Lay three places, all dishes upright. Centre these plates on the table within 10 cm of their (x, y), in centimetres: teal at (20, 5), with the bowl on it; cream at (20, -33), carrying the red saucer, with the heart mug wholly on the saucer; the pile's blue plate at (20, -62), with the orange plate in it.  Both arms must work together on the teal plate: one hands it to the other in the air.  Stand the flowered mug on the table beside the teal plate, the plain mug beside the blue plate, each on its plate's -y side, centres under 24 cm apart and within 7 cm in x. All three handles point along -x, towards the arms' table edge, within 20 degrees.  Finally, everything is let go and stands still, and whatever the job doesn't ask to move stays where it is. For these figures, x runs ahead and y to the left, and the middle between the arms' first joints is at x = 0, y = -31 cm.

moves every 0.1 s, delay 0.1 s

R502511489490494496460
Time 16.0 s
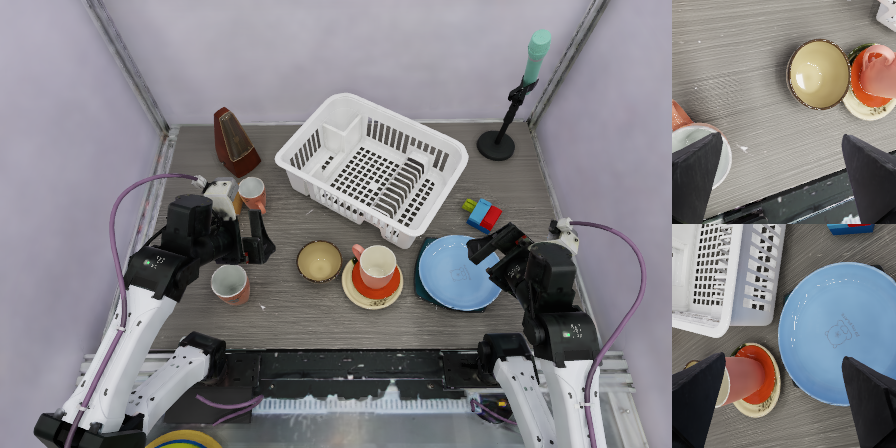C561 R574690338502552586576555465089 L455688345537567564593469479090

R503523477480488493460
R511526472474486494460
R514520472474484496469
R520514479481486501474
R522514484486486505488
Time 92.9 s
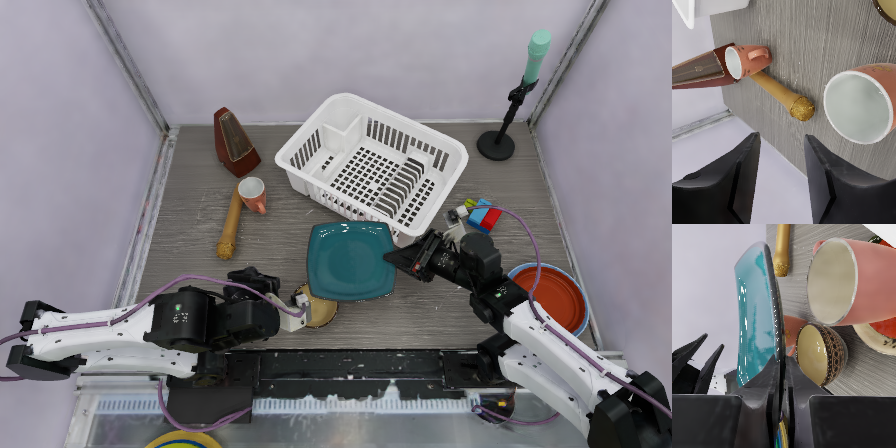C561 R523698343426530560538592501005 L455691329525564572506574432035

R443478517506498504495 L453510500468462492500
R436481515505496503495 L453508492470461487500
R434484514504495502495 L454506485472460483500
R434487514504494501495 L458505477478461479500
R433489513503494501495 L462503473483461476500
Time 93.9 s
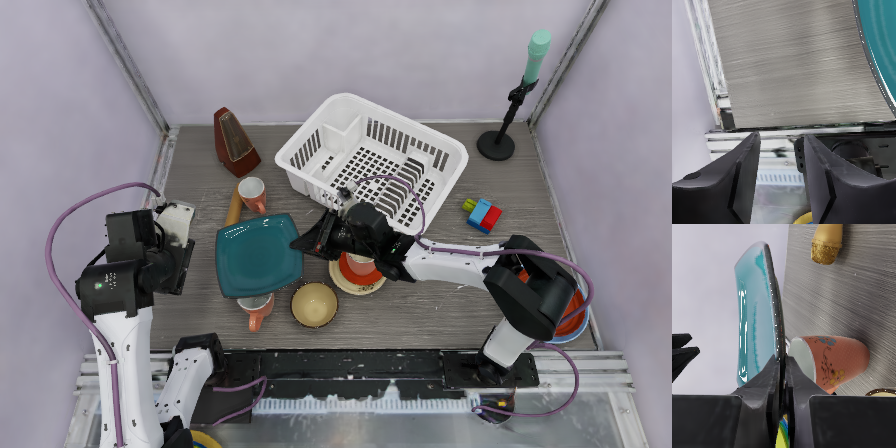C561 R471700352415533540540591508005 L416682325486582555597523490035

R437513507500490496495 L498504485498480482500
R439517504500490496495 L501507492497491489500
R440520501499489495495 L501508497496497494500
R442525497500488495495 L504509498496501495500
R443528493500488495495 L505509498496501496500
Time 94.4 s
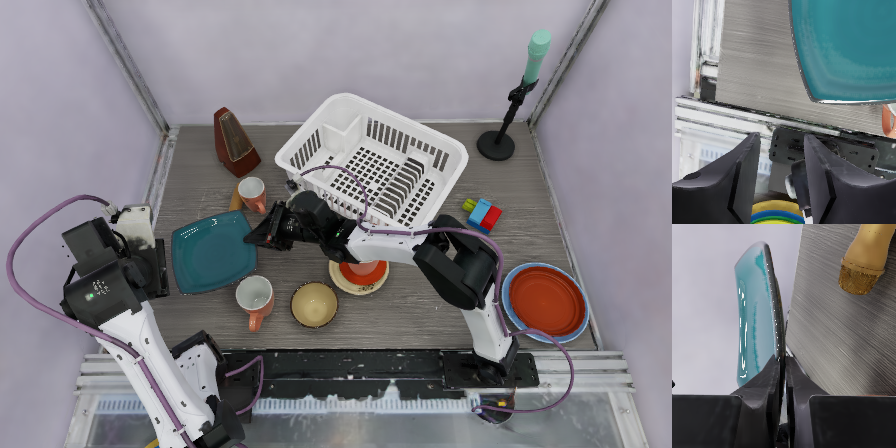C561 R444705358411534531539592511005 L411679321480582554598513516035

R447530485502487497495 L505509498496501496500
R450530478503487499495 L505509498496501496500
R462532471503488500495 L505509498496501496500
R471531467504489501495 L505509498496501496500
R482528470503491501495 L505509498496501496500
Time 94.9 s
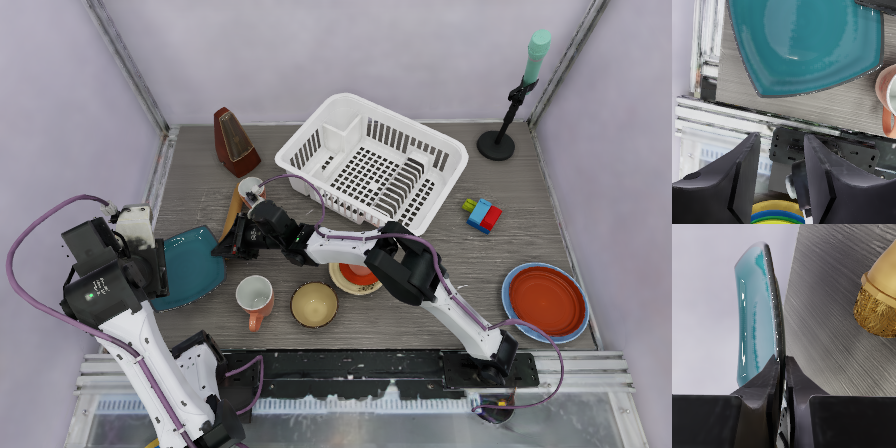C561 R423720355408534520538591516005 L411679321480582554598513517035

R486521477504493502495 L504509498496501496500
R490512488504496503495 L504508498497501496500
R492506496505498504495 L504507498498501497500
R494502500505499504495 L504505499
R495502500505499504495 L503502500
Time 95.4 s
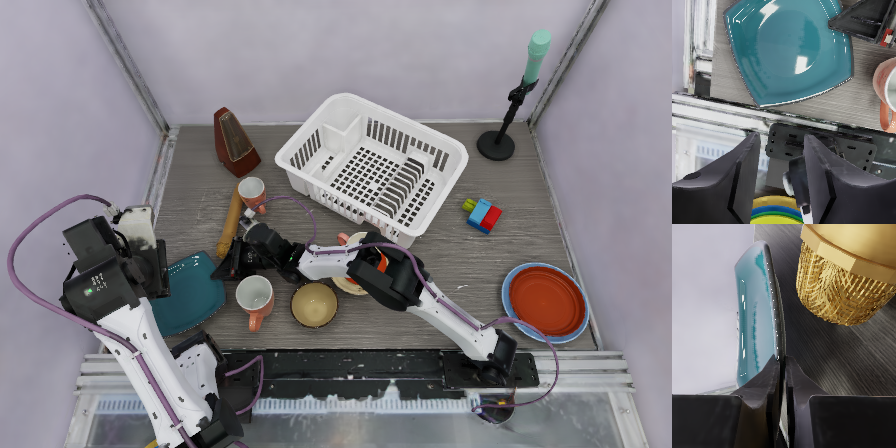C561 R420734348408537514539590516005 L411681321483584551598510516035

R497502499504499502495
R498503499504499502495
R499501499503499500495
R499499498503499500495
R499497498503499499495
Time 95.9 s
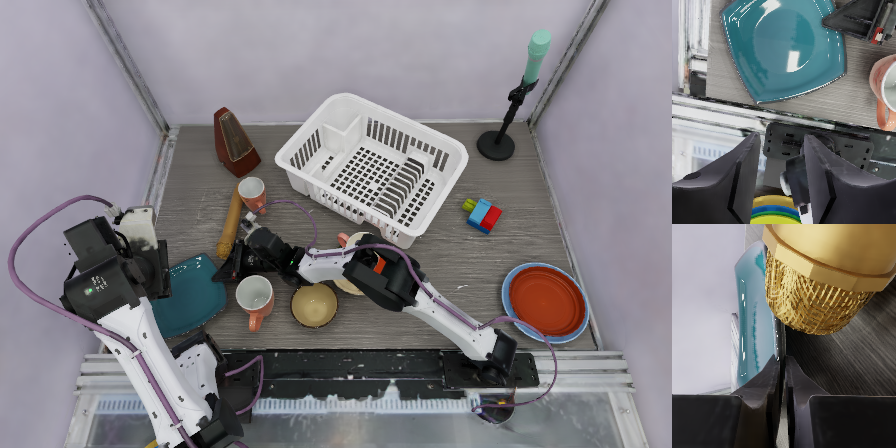C561 R420737348408536515538591517005 L412682321484584551598509515035

R500498498503499499495
R500497498503499499514
R500498498503499499514
R500498498503499499513
R503506497502499496500
R505510496501499495500
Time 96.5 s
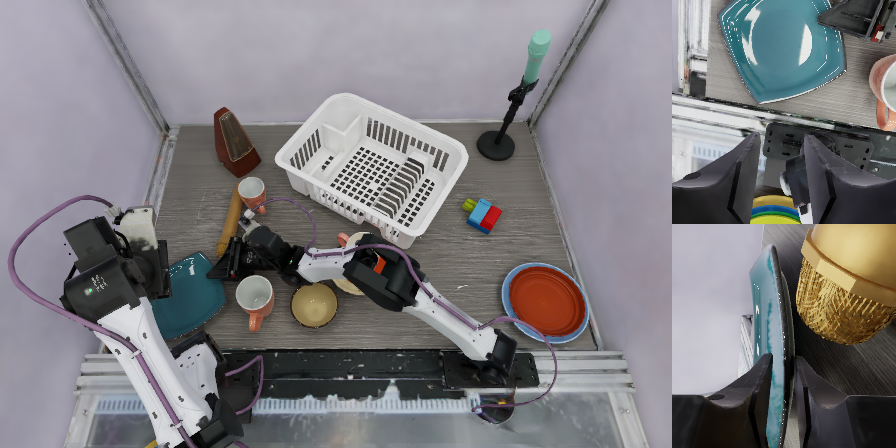C561 R418734348406532515534592519018 L412682321484584551598509515035

R505510496500499494500
R505510496500499495500
R504509496500499495500
R503506497500499497500
R502504498
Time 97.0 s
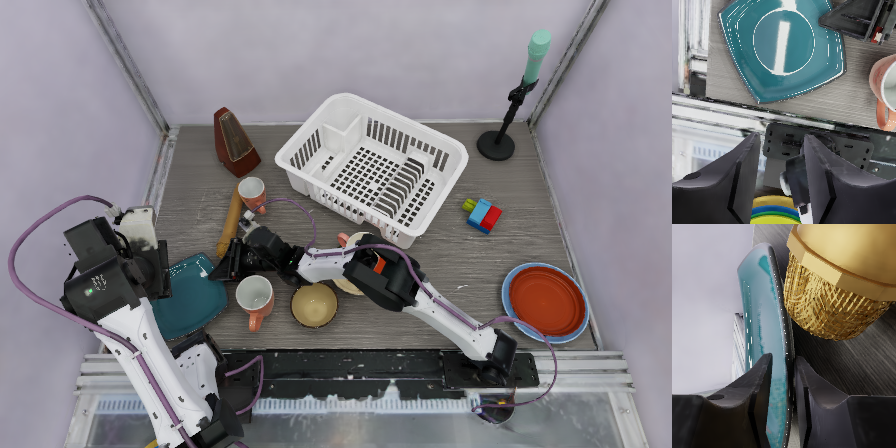C561 R419736348407534515536591520019 L412681321484584552598509515035

R501501498
hold
hold
hold
hold
R509493502500498501500
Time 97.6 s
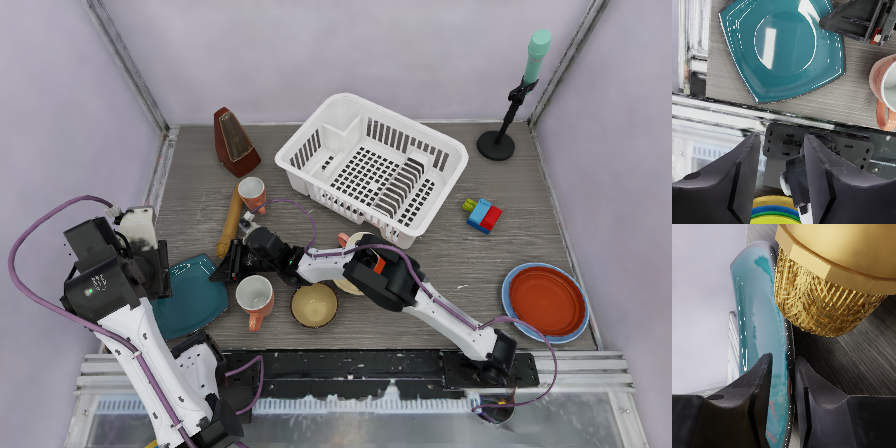C561 R419737348408536514538590520019 L412681321484584552598509515035

R517486505500497501500
R537478515499499499500
R551469525498502497500
R571471534494513490500
R583473537491523484500
